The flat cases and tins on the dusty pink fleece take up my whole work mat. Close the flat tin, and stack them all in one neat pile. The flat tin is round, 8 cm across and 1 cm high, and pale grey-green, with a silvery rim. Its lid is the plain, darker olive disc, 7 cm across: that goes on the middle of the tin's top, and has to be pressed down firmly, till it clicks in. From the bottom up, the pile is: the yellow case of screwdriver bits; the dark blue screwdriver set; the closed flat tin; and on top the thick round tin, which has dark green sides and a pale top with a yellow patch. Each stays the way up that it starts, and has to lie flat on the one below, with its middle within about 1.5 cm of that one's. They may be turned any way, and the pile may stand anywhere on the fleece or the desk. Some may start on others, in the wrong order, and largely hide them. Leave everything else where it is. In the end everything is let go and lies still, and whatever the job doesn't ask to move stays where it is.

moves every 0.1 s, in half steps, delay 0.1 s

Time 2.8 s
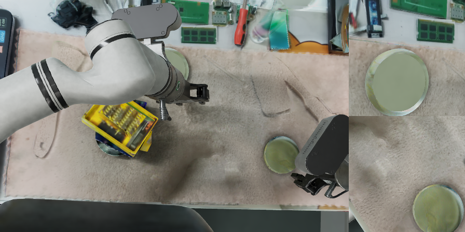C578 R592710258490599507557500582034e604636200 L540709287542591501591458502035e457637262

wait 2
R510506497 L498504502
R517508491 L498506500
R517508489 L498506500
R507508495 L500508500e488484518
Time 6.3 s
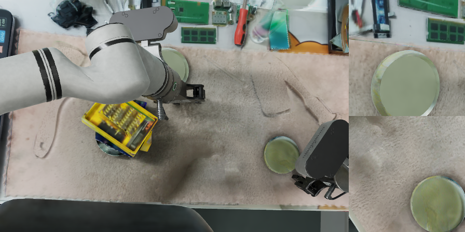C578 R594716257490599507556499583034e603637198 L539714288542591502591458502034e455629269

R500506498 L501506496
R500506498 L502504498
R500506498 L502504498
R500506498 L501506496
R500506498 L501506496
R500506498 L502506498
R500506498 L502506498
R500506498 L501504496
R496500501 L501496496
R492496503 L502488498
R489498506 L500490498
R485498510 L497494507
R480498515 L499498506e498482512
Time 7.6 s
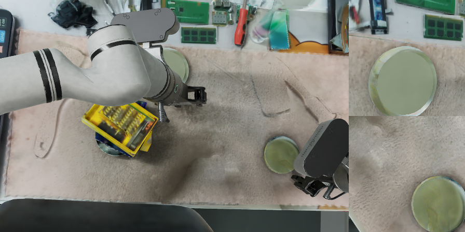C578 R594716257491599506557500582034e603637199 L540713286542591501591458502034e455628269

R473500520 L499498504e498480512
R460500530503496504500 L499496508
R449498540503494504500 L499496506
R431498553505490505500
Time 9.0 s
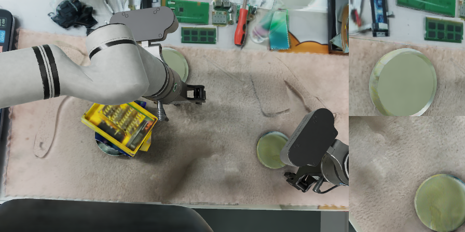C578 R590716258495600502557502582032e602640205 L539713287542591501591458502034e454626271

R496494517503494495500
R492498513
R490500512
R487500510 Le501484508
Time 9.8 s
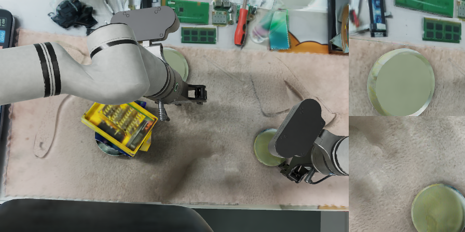C578 R587715262497600502555500584032e601641211 L540712287542591502591458502034e455624272

R445498540502490500500
R442498543502488500500
R436498546502484500500 Le501482508
R438498545500480500500 Le501482510
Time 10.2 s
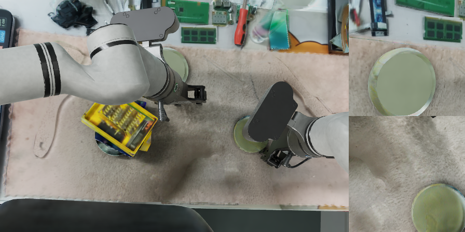C578 R576715269498600502549499587032e598644221 L540712287542591501591458502034e455624272

R435498542500476502500
R435498542502472502500
R440498535503472504500
R446498532503474508500
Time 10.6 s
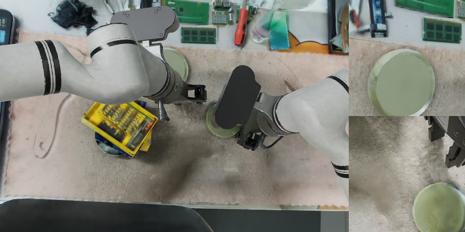C578 R564715277497600501533500594032e593645232 L540712287542591502591458502034e455622273

R463498522504482512500
R474498514504488514500
R489500506503494510500 Le503488506
Le503488506
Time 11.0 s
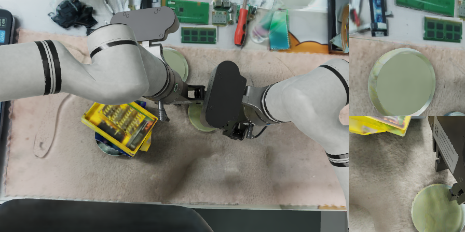C578 R557715281489599503521500598032e592644235 L540712287542591501591458502034e455621273

hold
hold
hold
hold
hold
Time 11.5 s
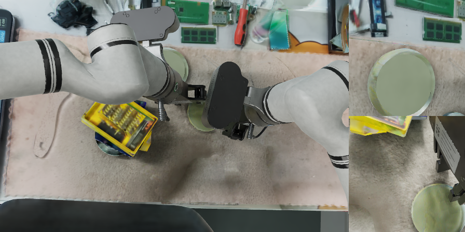C578 R557715281488599503521499598032e592644234 L540712287542591502591458502034e455620274

hold
hold
R502500502 L500498502
R502500502 L500496502
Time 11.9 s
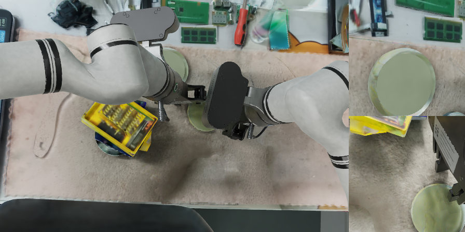C578 R557715281488599503521499598032e592644234 L540712287542591501591458502034e455620274

R502502502 L506502501
L510510499
L515510494
L519504491
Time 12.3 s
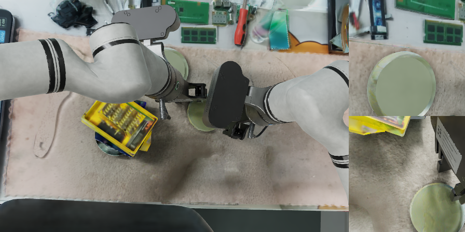C578 R557715281488599503521499598032e592644234 L540713288542591502591458502034e457620273

R496500501 L519500491
R490500503 L517500491
R488500504 L515500492e516488500
R488500504 L513498494e514486502
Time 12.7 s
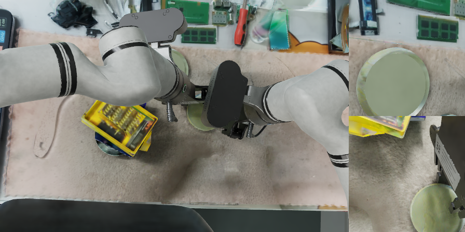C578 R557715281488599503521499598032e592644234 L543714287542591502591458502034e459620272

R490496503 L513492494
R488492504 L511490492
R485482508 L506480497
R480472517 L501470506
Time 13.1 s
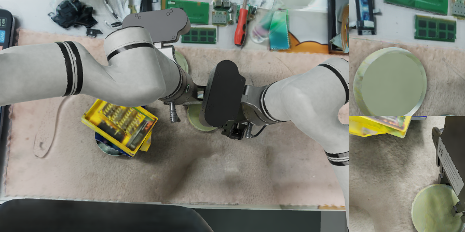C578 R557715281490599502522500598032e591645235 L544713287541591502591459502034e461618273

R465468537 L486466526
R453468551 L474466540
R437476568 L458476557
R430484575 L451486564
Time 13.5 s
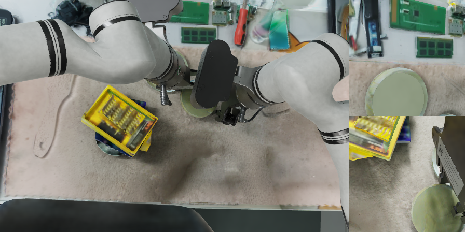C578 R553710286490599502522500598032e588643243 L540708293541591502591459501034e457615275

R432492573 L452494561495496497500
R441494565 L461498552495496497500
R456496545 L476500532
R468496531 L488498518
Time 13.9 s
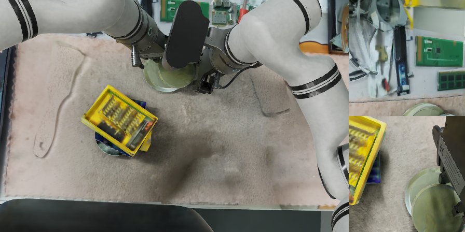C578 R541709300489599502522500598032e579638255 L528706307541591502591459502034e451615276

R480496515
R485496510 L506496497
R489496506 L509496493
R489496506 L509496493
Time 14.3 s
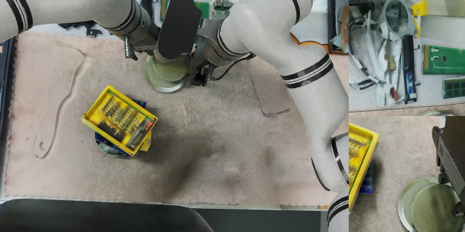C578 R539709302489599503522500598033e576637258 L526706309541591502591459503034e451615276

R491496505 L509498493
R491496505 L509498493
R490498503 L509498493
R490498503 L509498493
R492498503 L507498495
R492498503 L507498495
R492498503 L507498493
R492498503 L509498493
R492498503 L507498495
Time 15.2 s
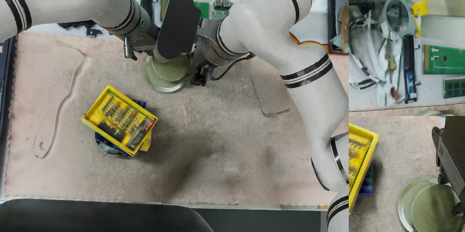C578 R539709302489599502521500598033e576637258 L526706309541591502591459503035e451616276

R493498505 L507498495
R493498505 L507498495
R493498505 L507498495
R488502498 L504502489
R485506492 L499506482
R484510490 L499510482
R487510496 L502510486
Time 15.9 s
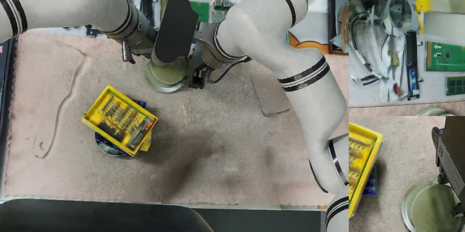C578 R538709301490599502521500598033e576638257 L525707307541591502591459503035e449616276

R490508499 L505508491
R490508503 L507506493
R497504505 L499506496
R502502502 L492506497
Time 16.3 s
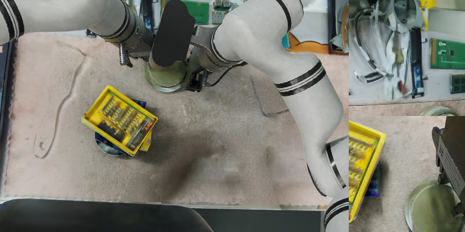C578 R538711300489599503521500598033e576639256 L525709307542591502591458503035e448617276

R506500501 L484504500
R510500501 L479502505
R516494498 L479496507
R519490493 L479490507
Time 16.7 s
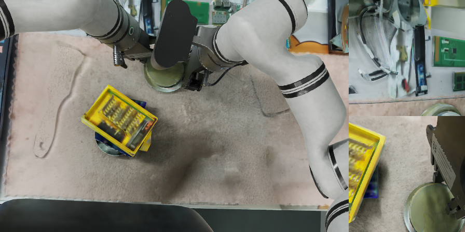C578 R537710301487599504521499598033e577639256 L523709306543590500590457503035e445617276

R517490493 L464490513
R509492495 L450492517
R486492500497502494500 L434492520
R468492505497502492500 L434492518
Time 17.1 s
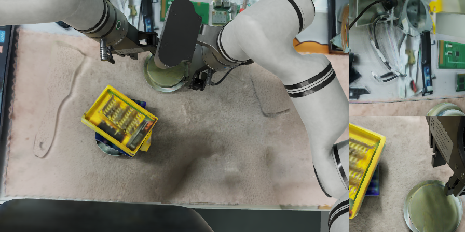C578 R537708301487599504521499598033e577638256 L518706307544590500590456503035e440616277

R476496501 L452498517
R482502501 L468502513
R482508501 L475502508
R476506503499498494500 L469504509
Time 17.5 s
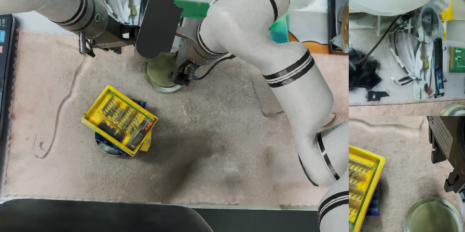C578 R532707302489599503522499598033e572637259 L512705308544590500590456503035e434615277

R486504502 L475504508
R492508501e494490511 L481504507
R500514498e501492508 L485504506
R504512499 L485504506
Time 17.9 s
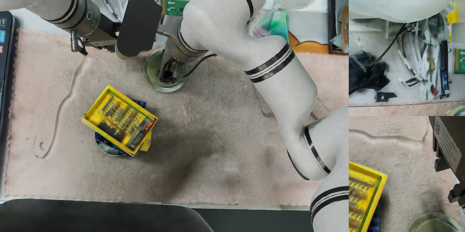C578 R526708303490599503521499598033e568636262 L509705309544590500590456503035e432615276

R508512499 L487504506
R510512499 L489504506
R512512496 L489504506
R512512496 L489504506
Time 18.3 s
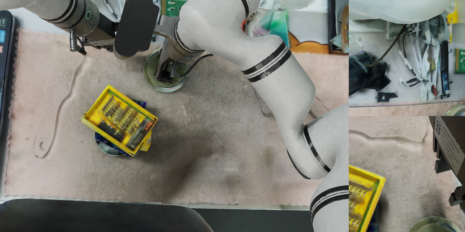C578 R525710304490599504521499598033e568635262 L508705309544590500590456503035e432615276

R513514494 L491504505
R513516494 L492502503
R515514494e507496503 L496502501
R515512494e508494503
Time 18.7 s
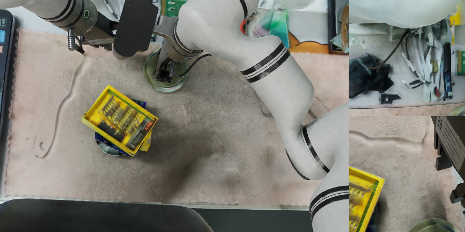C578 R525711304490599504520498598033e567635262 L507705310543590501590457503035e432615276

R513506494
R515506494
R515506494
R515506494
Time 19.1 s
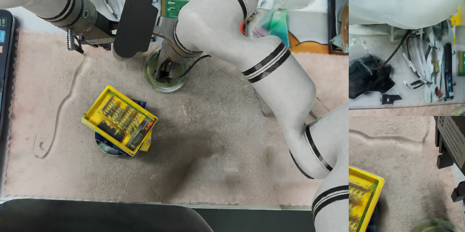C578 R525711304490599504520498598033e568635262 L507705310542591501590458503035e432615276

R513506494
R513506494
R513506494
R513506494
R513506494
R513506494
R513506494
R513496494
R513488494
R509486495497490496517 L499488494500498500510
R504486497498478498516 L500476486500494500510
R501484494498466500511 L496468472502492500507
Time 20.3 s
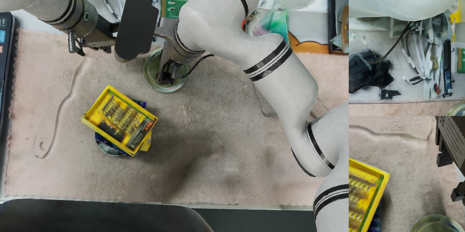C578 R526710303491600502515499599042e569634263 L508704308543590501590457505040e430614276

R498480488500460500500 L494466458504492497500
R493480483500456498500 L492468443504490497500
R491480479500452498500 L490472435502488500500
R489482479500450500500 L492480428502492500500
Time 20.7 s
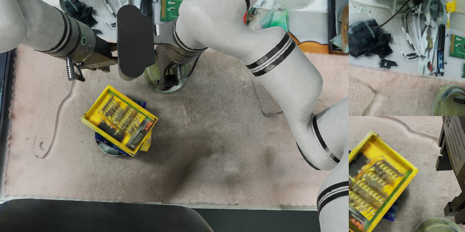C578 R524706301490600499489500599048e569632265 L507698299544590504589456511044e423610276

R489484477498450500500 L494484428504492497500
R486488476498452498500 L493490426504490497500e476522485
R486488476500452498500 L495492426504490499500e483538482
R486490476500450500500 L497498424502490500500
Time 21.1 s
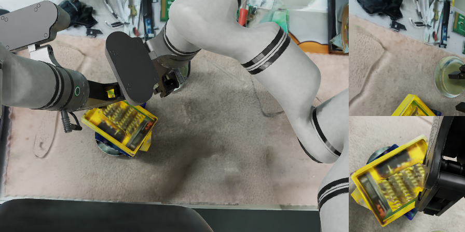C578 R520703296491599495450500587048e568629267 L506694281544589509587455519044e417610274

R484490476498450500500 L500502419502490498500
R489492477498456498500 L498510430502492498500
R491494481500460498500 L499514437502494498500
R494496485500470498500 L498514462500494498500e506552475
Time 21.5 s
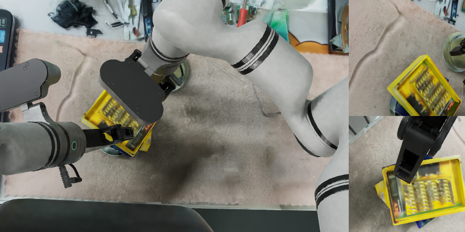C578 R516701291492599492424499564048e566627269 L506695266544589513585454525044e418619270

R497496490500480500500 L501512476500496498500e503540477
R501498496500490500500 L499506494
R506500497 L501502494
R506500499
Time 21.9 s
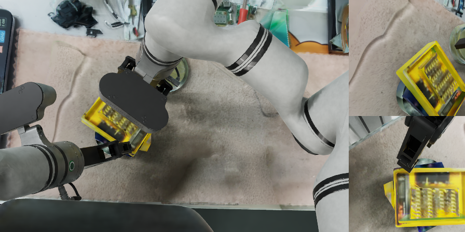C578 R515700289493599491416499554048e565626269 L506697262545588514584453528044e418626267

R508502499
R508502501
R508502501
R506500499
hold
